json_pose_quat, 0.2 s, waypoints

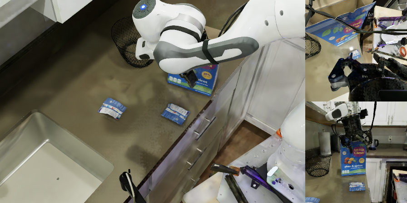R 355 186 189, -13 -35 -93, -99 -5 16, 80. Camera -263 732 1202, 48 -33 -81, -56 -83 0
{"arm": {"position": [0.355, 0.186, 0.189], "rotation": [0.178, 0.721, -0.666, 0.073], "gripper": 0.080}}

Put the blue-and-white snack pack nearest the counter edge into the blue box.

{"arm": {"position": [0.379, 0.206, 0.145], "rotation": [0.289, 0.601, -0.739, 0.094], "gripper": 0.081}}
